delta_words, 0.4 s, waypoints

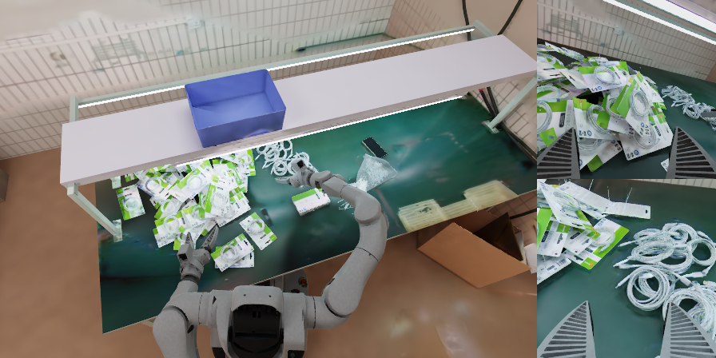R 118 1322 863, -47 69 55, 76 0 65, 98. L -254 1223 497, 3 36 93, 95 -31 9, 119. Camera 1396, 2 85 53, 100 -2 0

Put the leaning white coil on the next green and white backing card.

R left 10 down 17 away 13 tipaway 0 close 46 L right 0
